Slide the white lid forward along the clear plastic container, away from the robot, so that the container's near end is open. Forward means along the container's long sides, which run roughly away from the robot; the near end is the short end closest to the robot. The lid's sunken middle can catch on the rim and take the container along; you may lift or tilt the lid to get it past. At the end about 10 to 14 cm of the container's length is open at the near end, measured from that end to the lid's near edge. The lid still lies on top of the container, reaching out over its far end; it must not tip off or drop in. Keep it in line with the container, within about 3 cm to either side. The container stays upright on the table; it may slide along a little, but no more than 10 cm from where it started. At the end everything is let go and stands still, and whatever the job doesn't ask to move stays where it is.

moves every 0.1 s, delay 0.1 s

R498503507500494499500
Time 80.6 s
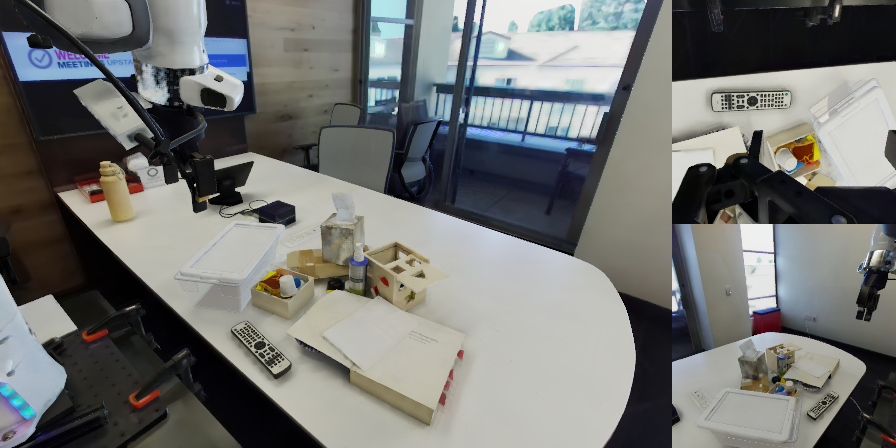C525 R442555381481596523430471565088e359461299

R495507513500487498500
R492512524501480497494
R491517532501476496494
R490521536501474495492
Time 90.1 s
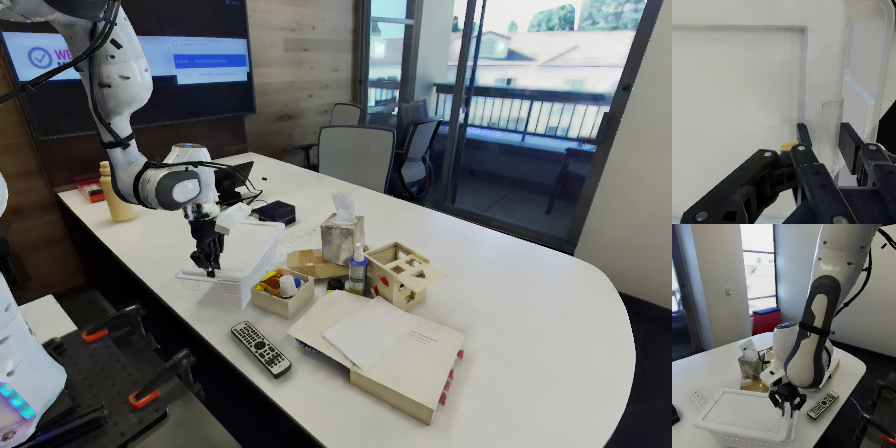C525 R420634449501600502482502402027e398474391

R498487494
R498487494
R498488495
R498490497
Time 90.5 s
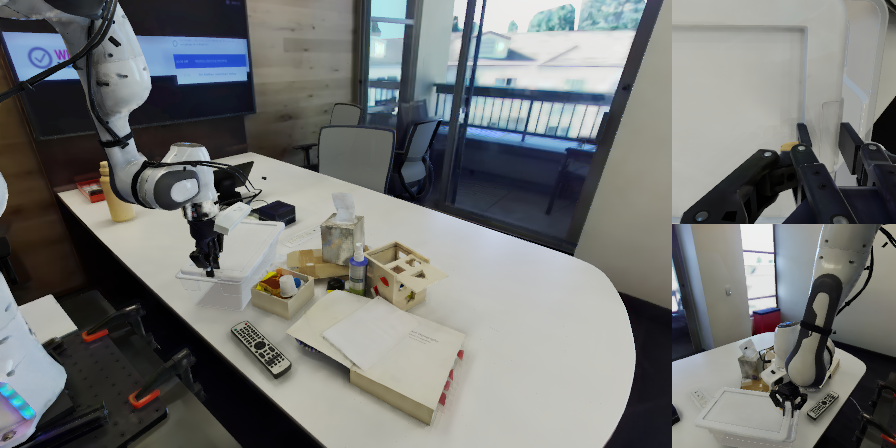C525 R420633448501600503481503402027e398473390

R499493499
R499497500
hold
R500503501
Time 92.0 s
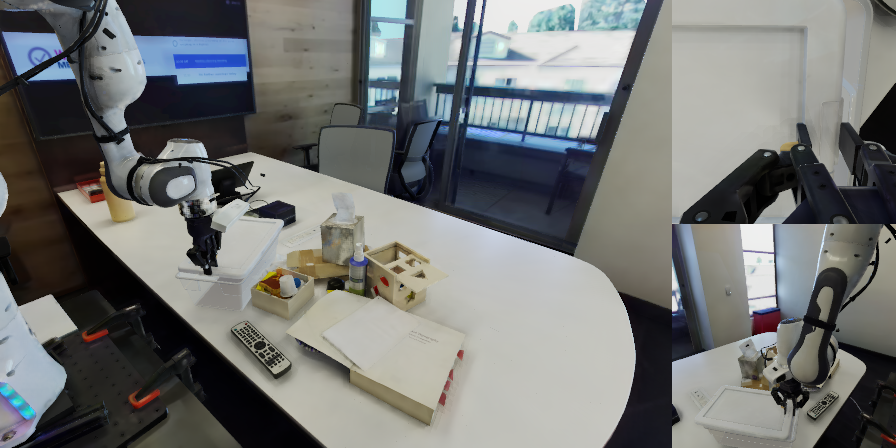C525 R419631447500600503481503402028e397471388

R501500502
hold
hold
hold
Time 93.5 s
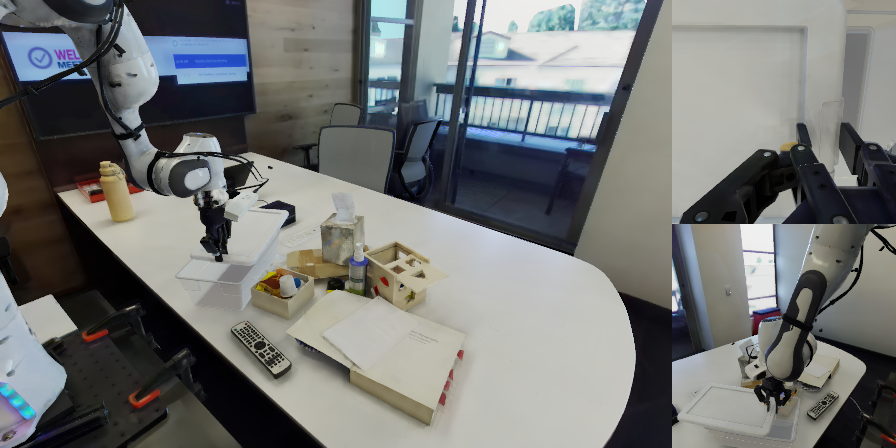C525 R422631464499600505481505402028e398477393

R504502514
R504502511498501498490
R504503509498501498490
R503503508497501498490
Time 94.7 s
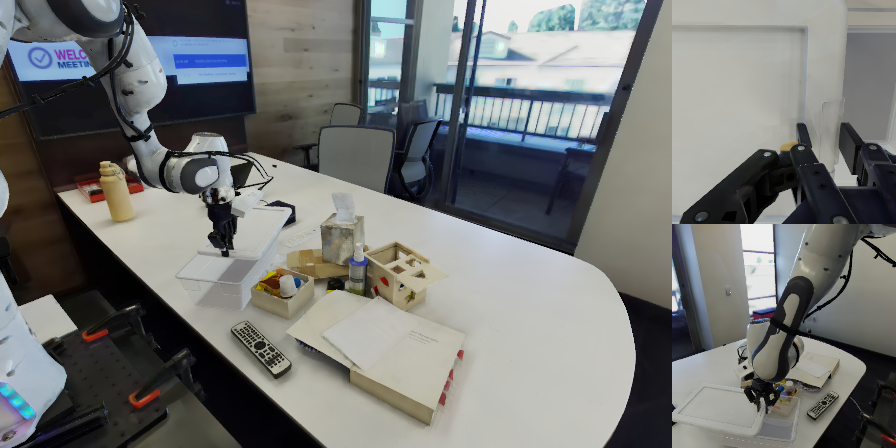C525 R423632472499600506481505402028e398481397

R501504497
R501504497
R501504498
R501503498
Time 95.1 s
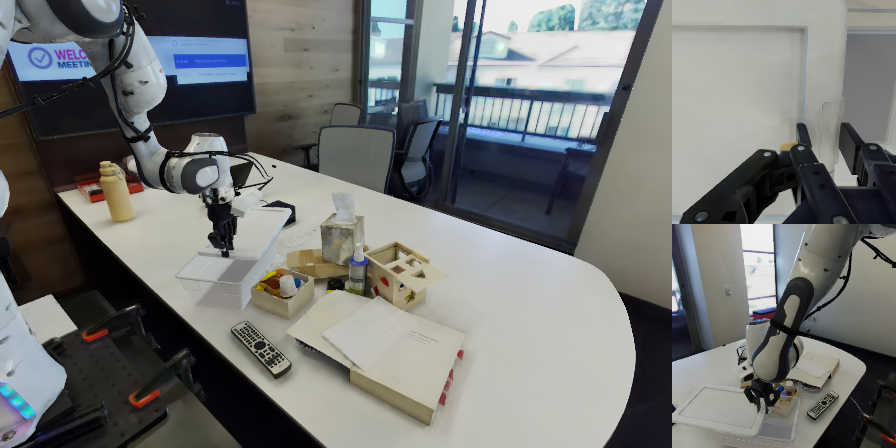C525 R424632472501600504481504402028e398481397

R501503498
R500502498
R500501498
R499501498
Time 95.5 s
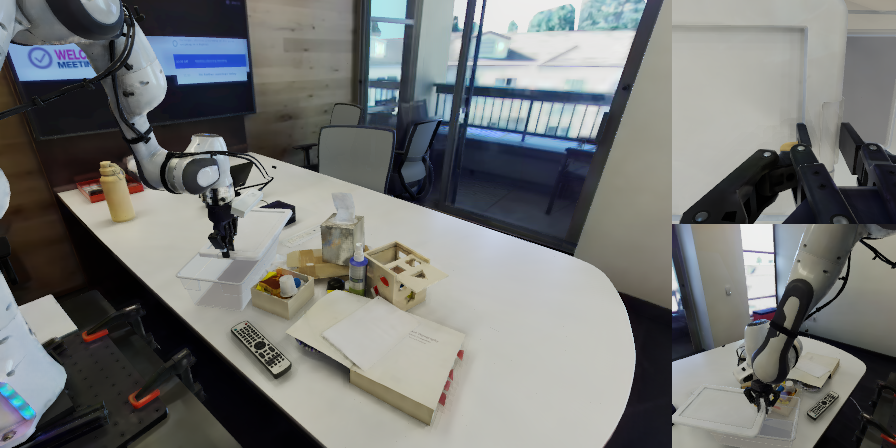C525 R424633472501600503481504402028e398482398

R499501498
R500501498500501501522
R500500498500501501522
R500499498500501501532
R500496500501500500525
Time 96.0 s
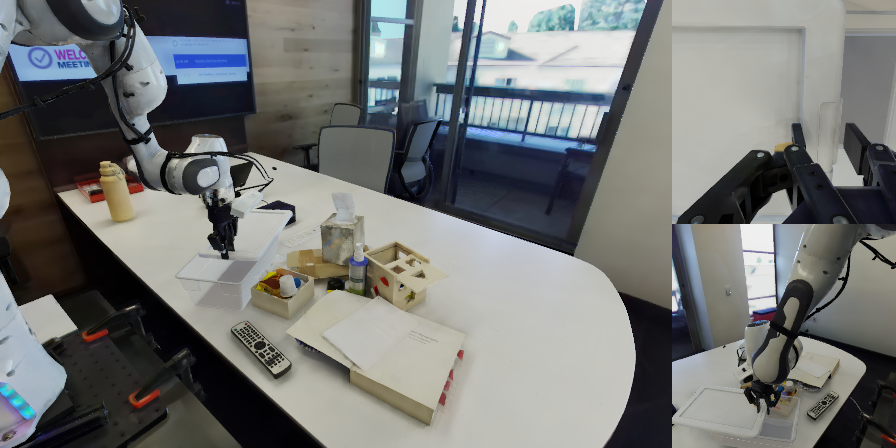C525 R424634471501600502480503402043e398482398

R500488501501500500531
R499480502501500500523
R499466502501500500526
R499452502501499500517
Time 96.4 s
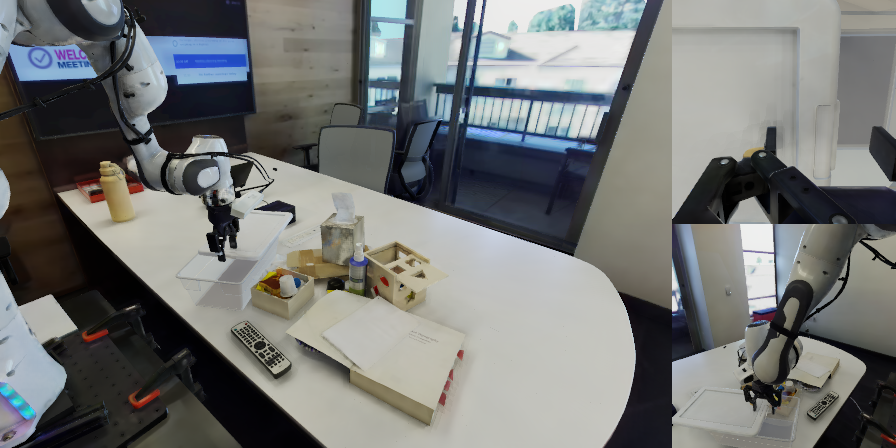C525 R424633471501600502480502402078e398481397

R499443501502499500509
R498439499
R497446496
R496453492
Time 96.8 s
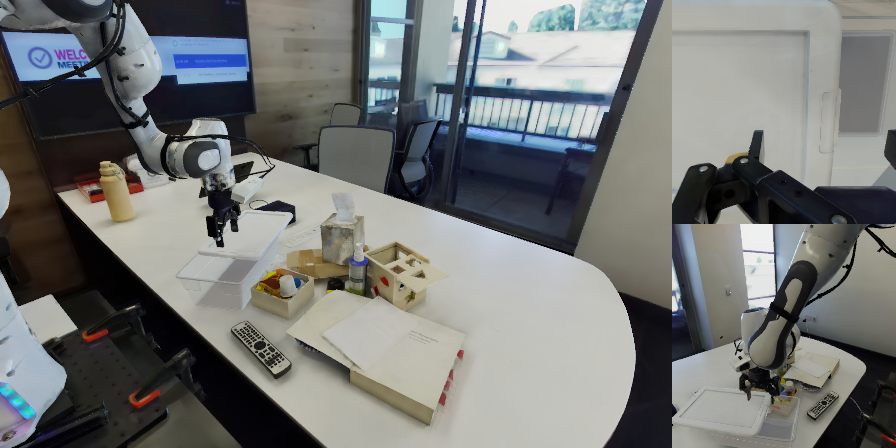C525 R425620473500600503480503402087e397475392

R495467491
R495478491
R495486492
R496489493
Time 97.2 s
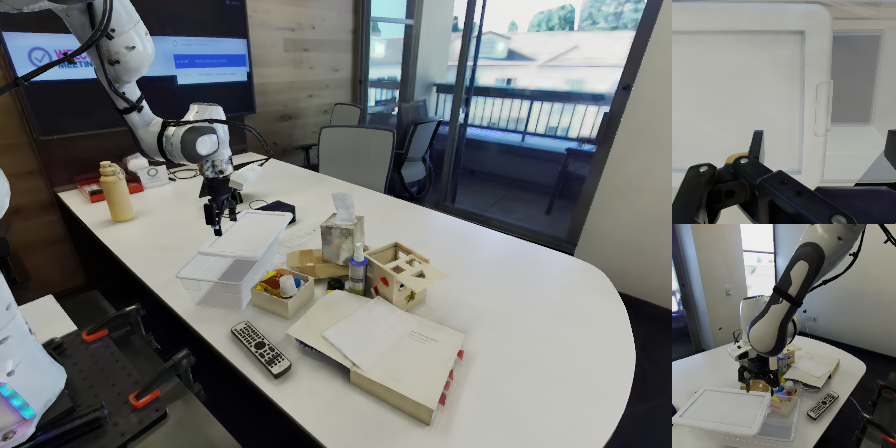C525 R425614472500600503480503402087e396471388

R496490495
R498491498
R499494500
R501498501
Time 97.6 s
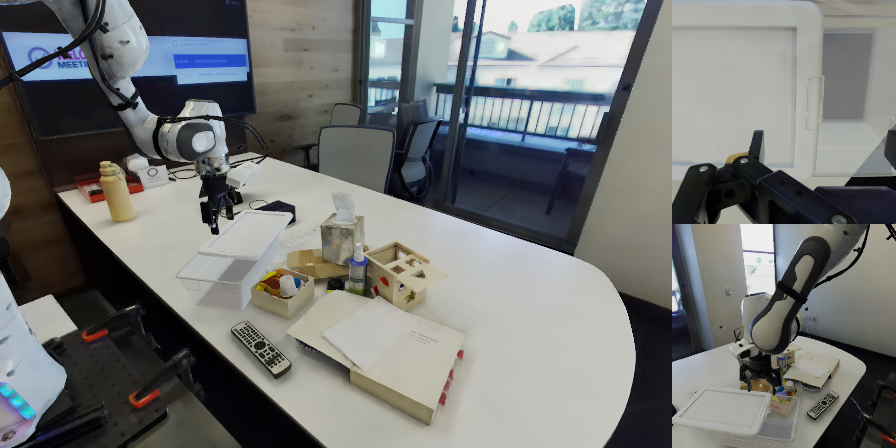C525 R423612471500600504481504402087e395469386

hold
R501502502
R501503502
R501502502
R501502502
R501502502
R501502502
R501502502
R501502502
R501502502
R501502502
R501502502
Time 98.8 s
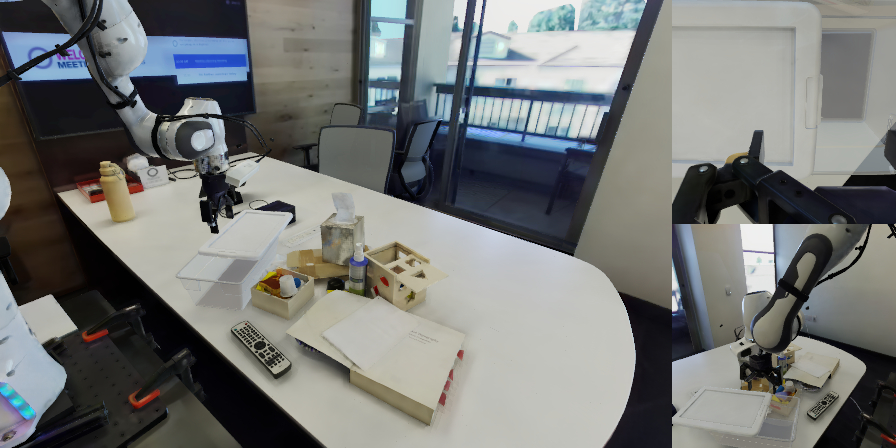C525 R424611471501600504481504402087e395469386

R500502502
R500501502
hold
hold
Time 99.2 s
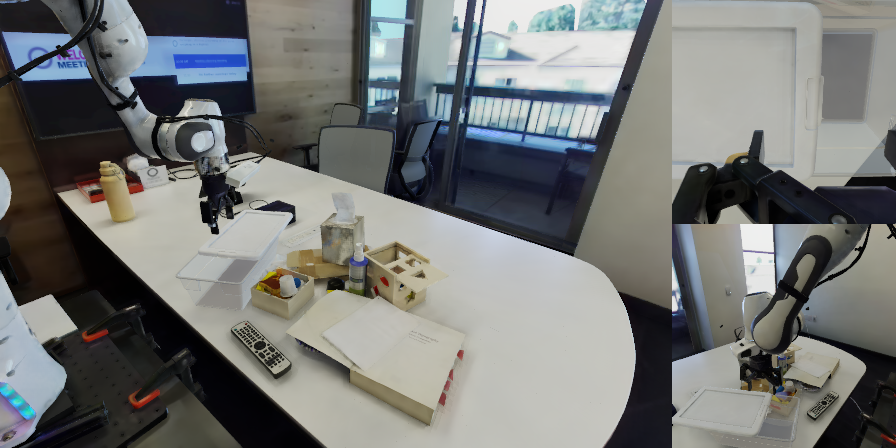C525 R424612471501600504481504402087e395469386

R500499502
hold
hold
hold
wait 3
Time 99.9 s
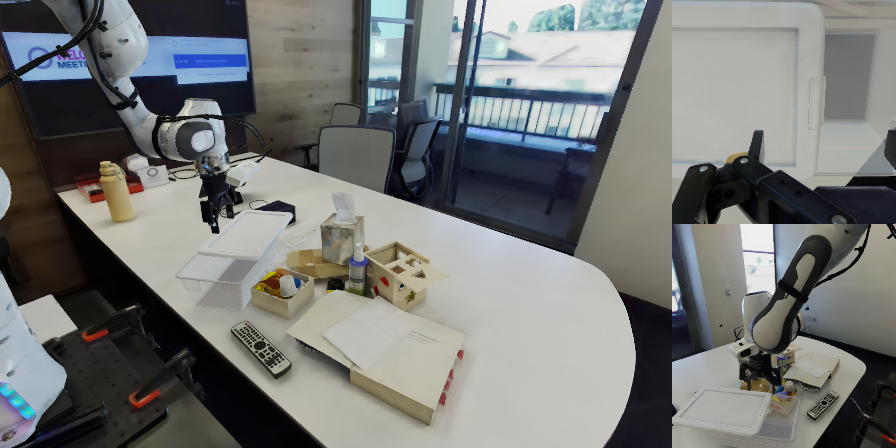C525 R424612471501600504481504402087e395469386

hold
hold
hold
hold
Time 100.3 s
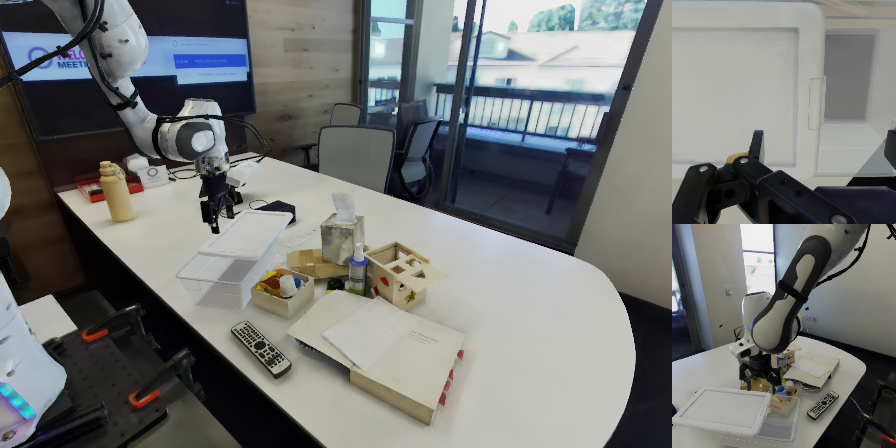C525 R424612471501600504481504402087e395469386

done
